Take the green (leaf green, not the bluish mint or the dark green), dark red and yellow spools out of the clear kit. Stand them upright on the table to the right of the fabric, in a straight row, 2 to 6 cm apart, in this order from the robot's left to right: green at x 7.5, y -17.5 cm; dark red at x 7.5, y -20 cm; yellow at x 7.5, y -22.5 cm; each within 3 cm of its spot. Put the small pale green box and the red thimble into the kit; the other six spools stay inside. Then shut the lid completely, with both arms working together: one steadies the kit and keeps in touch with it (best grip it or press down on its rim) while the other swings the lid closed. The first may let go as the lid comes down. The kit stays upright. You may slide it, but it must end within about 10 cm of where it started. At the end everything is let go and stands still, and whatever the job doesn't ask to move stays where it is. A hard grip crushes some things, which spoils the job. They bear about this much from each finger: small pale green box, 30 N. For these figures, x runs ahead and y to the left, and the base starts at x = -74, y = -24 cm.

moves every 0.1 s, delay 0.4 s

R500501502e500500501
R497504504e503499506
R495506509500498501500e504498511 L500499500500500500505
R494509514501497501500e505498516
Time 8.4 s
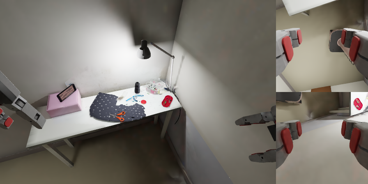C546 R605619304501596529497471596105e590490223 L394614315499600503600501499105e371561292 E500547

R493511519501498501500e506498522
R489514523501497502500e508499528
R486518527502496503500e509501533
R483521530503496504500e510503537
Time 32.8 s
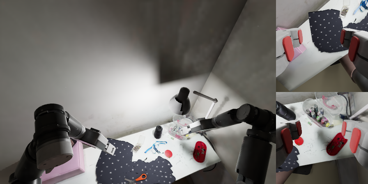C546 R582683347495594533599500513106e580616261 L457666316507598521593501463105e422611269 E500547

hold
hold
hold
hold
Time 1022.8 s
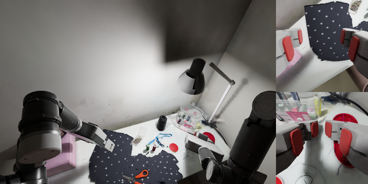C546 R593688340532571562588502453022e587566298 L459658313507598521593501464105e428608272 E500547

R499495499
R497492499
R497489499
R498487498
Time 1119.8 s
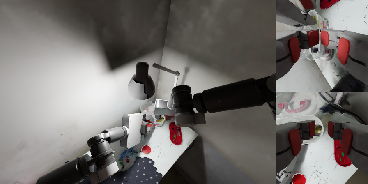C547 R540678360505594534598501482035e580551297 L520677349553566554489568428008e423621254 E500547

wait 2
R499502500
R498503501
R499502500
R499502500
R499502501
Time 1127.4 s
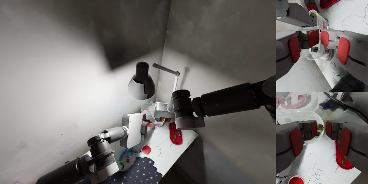C547 R540683360504594534599502483027e580554297 L520677349553566554489568428008e423621254 E500547

hold
hold
R500500501500500500496
hold
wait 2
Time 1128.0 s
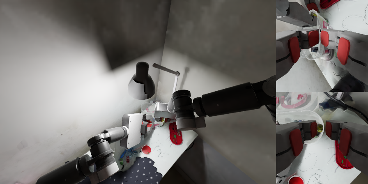C547 R540683360504594534599502483027e580554297 L520677349553566554489568428008e423621254 E500547

hold
hold
R500499500
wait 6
R501500500500500500505
R501500500500500500505
R501499500
R502500499
R502500499
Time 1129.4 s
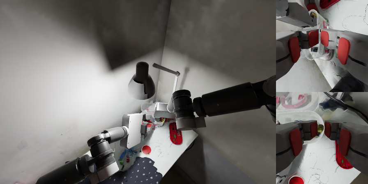C547 R540682360504594534599502483024e580553297 L520677349553566554489568428008e423621254 E500547

hold
hold
R501500500
hold
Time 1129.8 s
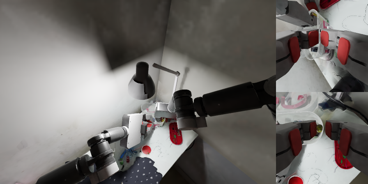C547 R541682360504594534599502483026e581553297 L520677349553566554489568428008e423621254 E500547

hold
hold
hold
hold
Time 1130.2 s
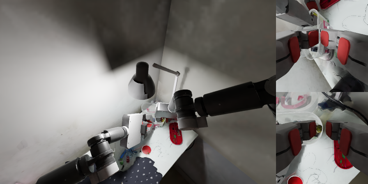C547 R541682359504594534599502483028e581553297 L520677349553566554489568428008e423621254 E500547

hold
hold
hold
R500499500
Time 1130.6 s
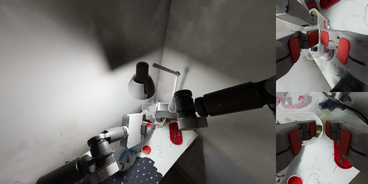C547 R541682359504594534599502483026e581553297 L520677349553566554489568428008e423621254 E500547

R500498500
R500497500
R501497500
R501496500
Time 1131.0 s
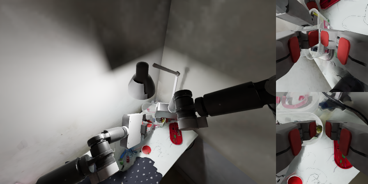C547 R541682359504594534599502483027e581553297 L520677349553566554489568428008e423621254 E500547

R501496500
R500496500
R500496500
R501496500
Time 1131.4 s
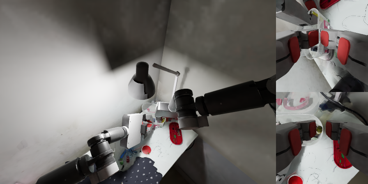C547 R542681360504594535599502484027e582552297 L520677349553566554489568428008e423621254 E500547

R500496500
R500497500
hold
hold
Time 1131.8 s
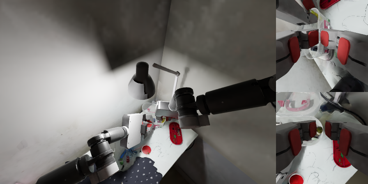C547 R542679360504594535599502483026e582551297 L520677349553566554489568428008e423621254 E500547

hold
hold
hold
hold
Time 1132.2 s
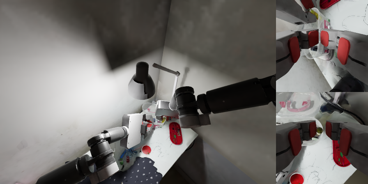C547 R542678360504594535599502483026e582550297 L520677349553566554489568428008e423621254 E500547

hold
hold
hold
hold
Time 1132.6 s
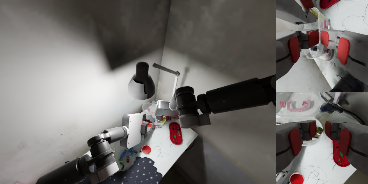C547 R542678360504594535599502483026e582550297 L520677349553566554489568428008e423621254 E500547

R500499500
R500498500
R500497500
R501497500
R501496500
R501496500
